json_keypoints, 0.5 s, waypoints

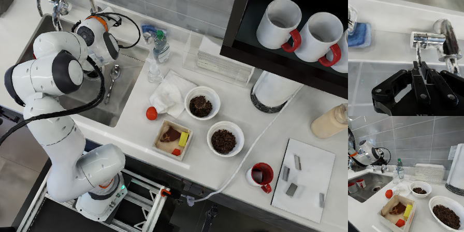R 658 292 139, 70 19 -69, -22 97 4, 10. Camera -8 -307 1401, 27 12 -96, 41 -91 0
{"arm": {"points": [574.1, 269.4, 221.3, 661.3, 277.6, 137.9, 654.6, 306.8, 139.2]}}

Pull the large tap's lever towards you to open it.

{"arm": {"points": [565.7, 268.7, 224.8, 653.5, 270.9, 140.3, 644.1, 311.9, 142.1]}}
